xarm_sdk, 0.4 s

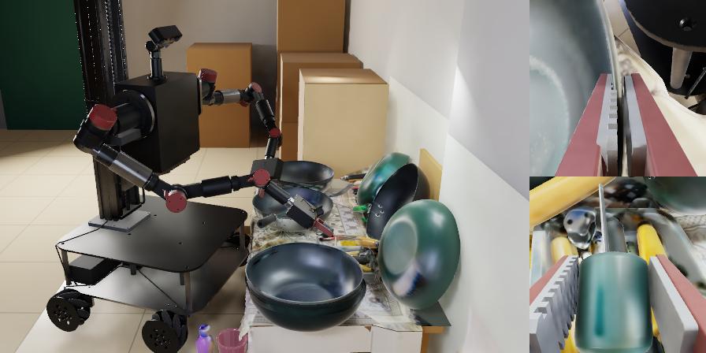R 644 -42 129, 83 8 -55, 19 -97 14, 31. L 271 300 80, 1 -68 -73, -91 29 -28, 3. Camera 978 -1620 909, -32 88 -34, 94 34 0
right.set_servo_cartesian([644.3, -41.6, 128.6, 165.8, -55.2, 22.7])
right.set_gripper_position(376)
left.set_servo_cartesian([271.1, 300.0, 80.1, -158.9, -38.2, -121.2])
left.set_gripper_position(38)

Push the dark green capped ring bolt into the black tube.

right.set_servo_cartesian([627.7, -51.8, 133.9, 167.1, -54.9, 26.4])
right.set_gripper_position(0)
left.set_servo_cartesian([272.7, 301.6, 81.2, -158.8, -38.1, -120.9])
left.set_gripper_position(0)
